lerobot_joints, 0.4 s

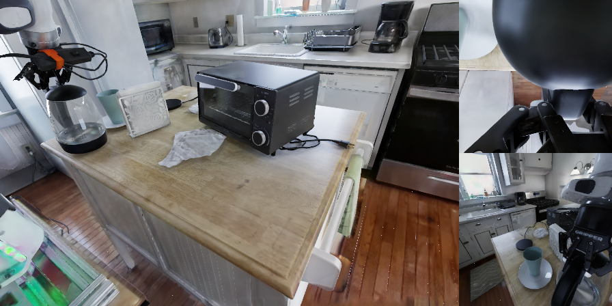R joints 45 -15 -8 -150 34 146 -80, 344 327 193, -2 44 -90, -100 -1 1, 34. Camera 30 -583 391, 69 47 -55, 52 -85 -8
{"j1.pos": 44.9, "j2.pos": -14.7, "j3.pos": -7.6, "j4.pos": -150.3, "j5.pos": 34.3, "j6.pos": 146.3, "j7.pos": -79.6, "grip.pos": 38}

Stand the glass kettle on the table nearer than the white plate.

{"j1.pos": 46.0, "j2.pos": -12.1, "j3.pos": -7.1, "j4.pos": -150.8, "j5.pos": 36.0, "j6.pos": 149.7, "j7.pos": -80.6, "grip.pos": 0}
